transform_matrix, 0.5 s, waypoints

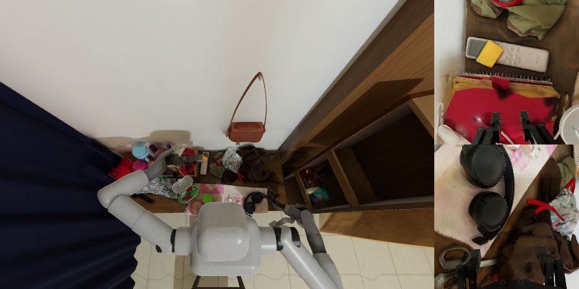R 178 -285 113, 46 54 -71, 47 53 71, 72. L 428 207 150, 20 -28 -94, -98 -13 -17, 25. Camera 79 17 1323, 37 1 -93, -2 -100 -2
right matrix: -0.756 0.467 0.459 0.178 0.655 0.532 0.537 -0.285 0.007 0.706 -0.708 0.113; gripper: 0.072
left matrix: 0.079 -0.976 0.203 0.428 -0.950 -0.135 -0.280 0.207 0.301 -0.171 -0.938 0.150; gripper: 0.025

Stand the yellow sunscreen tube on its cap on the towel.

right matrix: -0.755 0.467 0.460 0.178 0.656 0.532 0.536 -0.285 0.006 0.706 -0.708 0.113
left matrix: 0.301 -0.931 0.205 0.453 -0.926 -0.337 -0.169 0.353 0.226 -0.139 -0.964 0.244; gripper: 0.024
